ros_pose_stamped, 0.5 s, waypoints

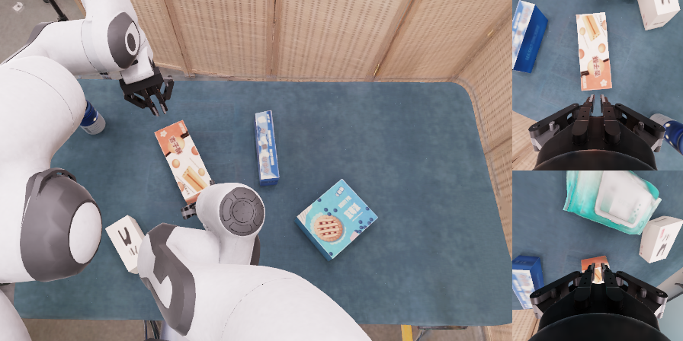R 442 137 109, 23 35 -91, -49 85 20, 14. L 685 309 114, -21 -13 -97, -50 86 -1, 14. Camera 262 -13 864, 35 5 -94, 13 -99 0
right_pose: {position: {x: 0.4416, y: 0.1374, z: 0.1093}, orientation: {x: -0.235, y: 0.948, z: 0.147, w: 0.157}}
right_gripper: {position: 0.0140}
left_pose: {position: {x: 0.6854, y: 0.3088, z: 0.1140}, orientation: {x: 0.257, y: -0.958, z: 0.037, w: 0.121}}
left_gripper: {position: 0.0143}

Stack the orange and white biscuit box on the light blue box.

right_pose: {position: {x: 0.4501, y: 0.1431, z: 0.0977}, orientation: {x: -0.231, y: 0.948, z: 0.141, w: 0.166}}
right_gripper: {position: 0.0149}
left_pose: {position: {x: 0.6932, y: 0.3128, z: 0.0998}, orientation: {x: 0.254, y: -0.959, z: 0.035, w: 0.121}}
left_gripper: {position: 0.0136}
